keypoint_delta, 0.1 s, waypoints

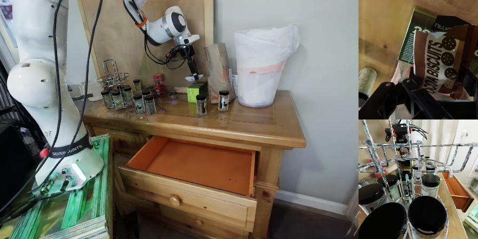R 73 235 941, 29 95 -11, 12 7 99, 62. Camera 357, -5 45 89, 99 10 0

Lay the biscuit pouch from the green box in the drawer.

R478489466500498494501499503
